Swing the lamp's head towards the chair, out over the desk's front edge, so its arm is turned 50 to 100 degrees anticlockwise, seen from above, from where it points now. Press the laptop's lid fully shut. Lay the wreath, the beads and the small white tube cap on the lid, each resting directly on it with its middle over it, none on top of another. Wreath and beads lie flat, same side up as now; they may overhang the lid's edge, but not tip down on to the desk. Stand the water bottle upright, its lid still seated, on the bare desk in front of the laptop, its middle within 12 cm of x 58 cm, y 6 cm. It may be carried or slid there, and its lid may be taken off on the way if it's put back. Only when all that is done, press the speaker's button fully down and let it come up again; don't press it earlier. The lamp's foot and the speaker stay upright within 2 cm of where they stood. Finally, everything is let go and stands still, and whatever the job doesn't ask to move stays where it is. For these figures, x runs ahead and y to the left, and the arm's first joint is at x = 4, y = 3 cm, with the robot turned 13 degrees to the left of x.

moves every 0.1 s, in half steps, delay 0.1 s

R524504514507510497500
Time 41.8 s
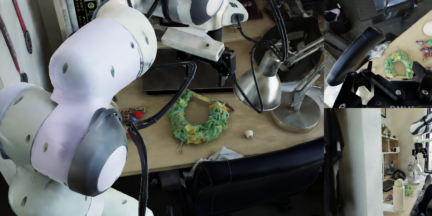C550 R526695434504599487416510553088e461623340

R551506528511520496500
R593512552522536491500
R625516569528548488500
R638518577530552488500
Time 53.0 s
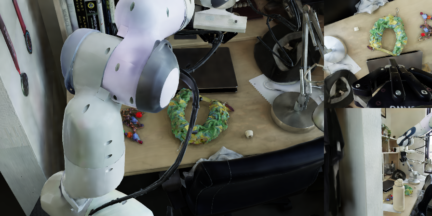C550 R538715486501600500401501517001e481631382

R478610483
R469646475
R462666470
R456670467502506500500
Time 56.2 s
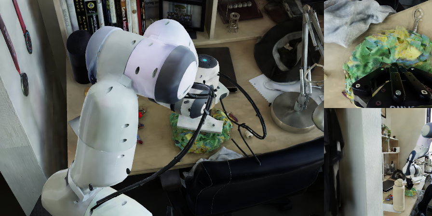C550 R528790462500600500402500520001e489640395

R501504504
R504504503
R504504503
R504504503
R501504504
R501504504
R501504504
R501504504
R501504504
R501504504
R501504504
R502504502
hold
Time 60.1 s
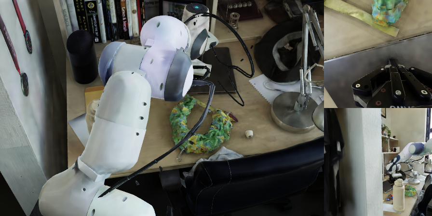C550 R524789522498600502403497523001e490670420

R501528496495504495500
R501528494495504495500
R501528494495504495500
R501528494495504495500
R501528494495504495500
R501528494495504495500
R501500494495504495500
R501472492495504495500
R514438460495508495514
R527408425495510495512
R543408373493512495530
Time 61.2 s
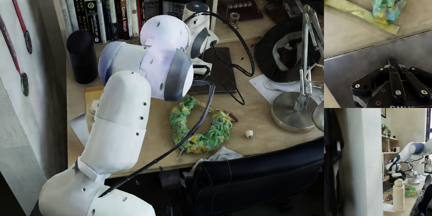C550 R526785522498600503403498524012e490666418

R551420330492514497520
R551442303492514497539
R549458293494512497531
R543466292496510497540
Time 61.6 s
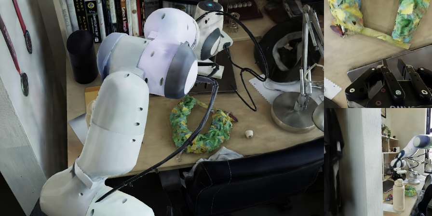C550 R537777503499600501405499532039e491653408

R538468295496510499534
R532470309498510500540
R528472320500508500531
R515490359500506500522
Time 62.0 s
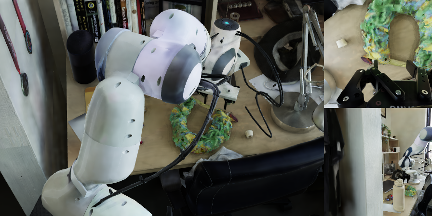C550 R546775477500600500407500537075e492643397

R504508391500504500513
R492510432
R485504461
R485496478
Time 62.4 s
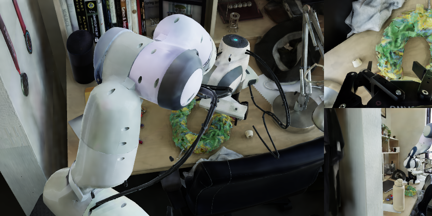C550 R548777466500600499408500538088e492639392

R488488484
R490486484
R490486484
R490488486
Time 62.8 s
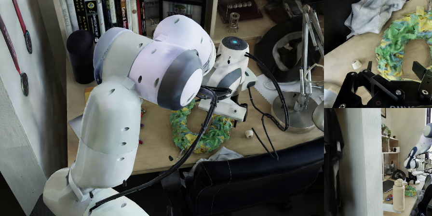C550 R548777465500600499408500538088e492639391

R494490489
R497494493
R499498496
hold
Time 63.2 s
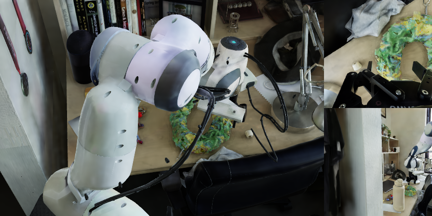C550 R547776463500600500408500538088e491637390

hold
R501504504
R501502504
R504502503
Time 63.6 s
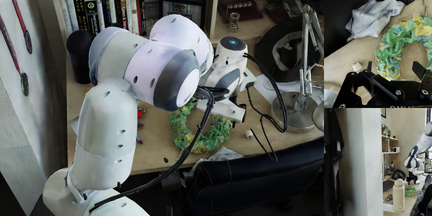C550 R547776463500600500408500538088e490637390

R504502503
R504502503
R504502503
R501502504
R501502504
R501502504
R501502504
R501502504
R501502504
R502504502
R502504502
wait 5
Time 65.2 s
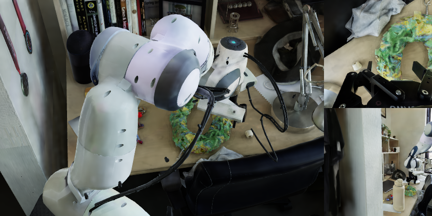C550 R547776464500600500408500538088e491638391

R500520500
R500542502500496500500
R500564502
R499580504
R499576504
R499566506
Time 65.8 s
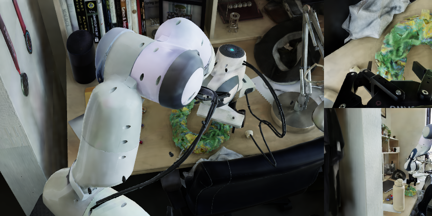C550 R547786463500600499407501537088e493642394

R499540508
R501518508
R501502508502498500460
R499496506502498500460
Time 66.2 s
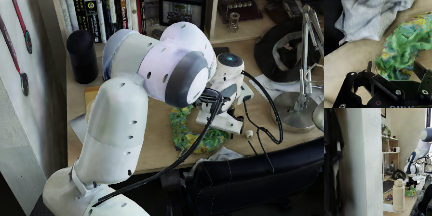C550 R547791463500600499407501537086e495645398

R497496504502498500460
R496498501502498500460
R496498501502500500460
R498498500502500500460
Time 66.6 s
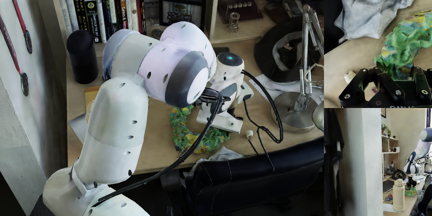C550 R547791464501600500407501537050e495645398

R499500496500500502460
R499500494500500502460
R499500494500500502460
R499500494500500500460
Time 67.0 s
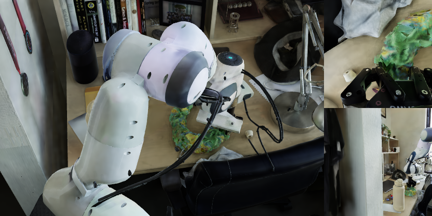C550 R547791464500600500407500536049e495645398

R499500494
R499500494
R499500496
R499500496
R499480496
R499458496
R499440496
R499424496
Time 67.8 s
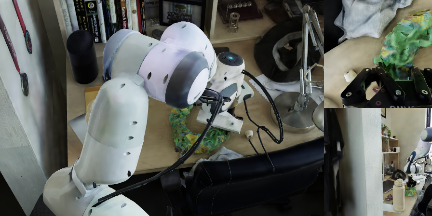C550 R547790464500600500407500537049e495644397

R497434495
R495450493
R495470491
R495482491
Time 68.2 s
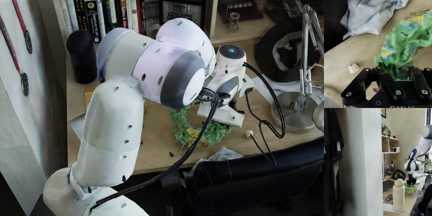C550 R547783465501600502407500537049e493641394

R497486492
R499484494
R501484496
R500486498
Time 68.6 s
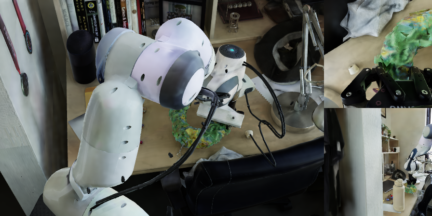C550 R546782464500600501407500537048e493640393

R502492498
hold
hold
hold
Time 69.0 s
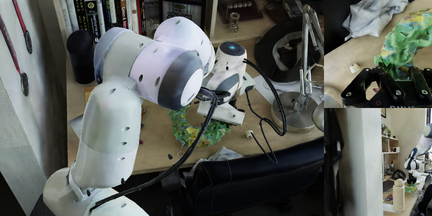C550 R547780464500600500407500536048e492640392

R500504502
R499504504
R499504504
R500504502
R500504502
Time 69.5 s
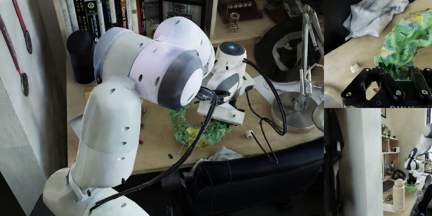C550 R547780464500600500407500536048e492639392

hold
hold
hold
hold
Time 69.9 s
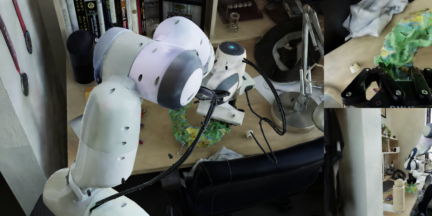C550 R547780464500600500407500536048e492640392

hold
hold
hold
hold
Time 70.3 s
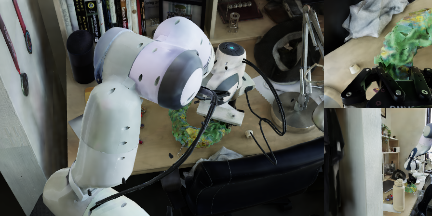C550 R546781463500600499407500536048e492640393

R502500502
R504494529500516500490
R506488553500532500490
R511486593500550500490
R513488619500564502490
R514494638500572502490
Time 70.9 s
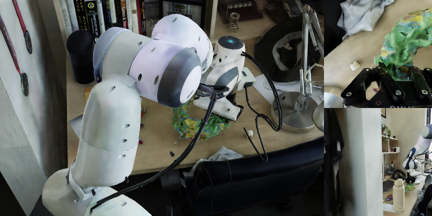C550 R547779470502600500414501552048e492642395

R515502646501576504490
R517506648501578504490
R518508650501580504490
R519512648501578504490
